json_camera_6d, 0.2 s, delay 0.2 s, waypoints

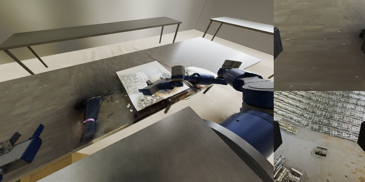R 60 -24 690, -44 2 90, 79 -46 40, 85. L -530 200 430, -40 -42 82, 91 -31 28, 86. Base. Head -25 50. Camera 594, 0 -65 -76
{"right": {"position": [0.060, -0.024, 0.690], "rotation": [-0.422, -0.887, -0.187, 0.793, -0.461, 0.397], "gripper": 0.085}, "left": {"position": [-0.530, 0.200, 0.430], "rotation": [-0.137, -0.853, -0.503, 0.908, -0.311, 0.281], "gripper": 0.086}, "base": [0.000, 0.000, 0.000], "head": [-0.435, 0.871]}

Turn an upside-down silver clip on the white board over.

{"right": {"position": [0.065, -0.019, 0.693], "rotation": [-0.249, -0.929, -0.273, 0.908, -0.322, 0.269], "gripper": 0.086}, "left": {"position": [-0.530, 0.200, 0.430], "rotation": [-0.142, -0.854, -0.500, 0.908, -0.313, 0.277], "gripper": 0.086}, "base": [0.000, 0.000, -0.001], "head": [-0.435, 0.868]}
